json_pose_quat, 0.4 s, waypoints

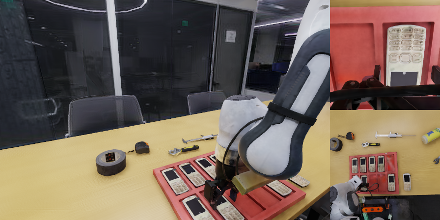R 342 125 34, -1 1 -100, 3 100 1, 73. Camera 67 458 473, 86 -40 -31, -42 -91 0
{"arm": {"position": [0.342, 0.125, 0.034], "rotation": [0.004, -0.013, -1.000, -0.004], "gripper": 0.073}}

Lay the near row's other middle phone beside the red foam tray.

{"arm": {"position": [0.341, 0.124, 0.033], "rotation": [0.001, -0.017, -1.000, 0.000], "gripper": 0.074}}
